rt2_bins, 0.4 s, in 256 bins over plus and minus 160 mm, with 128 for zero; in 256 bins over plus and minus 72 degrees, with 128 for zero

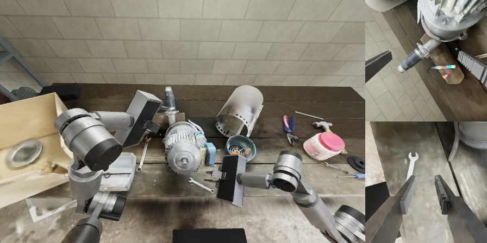R 366 84 70, 27 45 -85, 94 -30 14, 25. L 522 282 276, 58 -33 -74, -55 52 -66, 92. Camera 204 208 701, 59 -2 -81, -1 -100 2

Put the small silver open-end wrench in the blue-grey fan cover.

0 116 145 121 138 139 113 189 128 128 128 128 128 128 1
